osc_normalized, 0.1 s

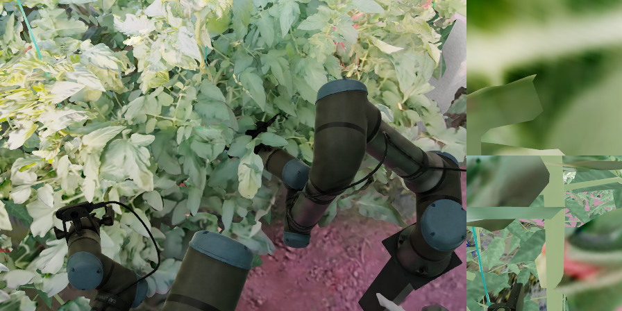R 584 -61 694, 92 24 -31, 26 -97 2, 55. L 488 410 792, 79 -16 -59, -20 -98 0, 87. Camera -238 353 2193, 43 -23 -88, -47 -88 0

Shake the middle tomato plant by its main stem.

[-0.029, -0.010, 0.001, 0.000, 0.000, 0.000, -0.25, 0.000, 0.000, 0.000, 0.000, 0.000, 0.000, -0.99]
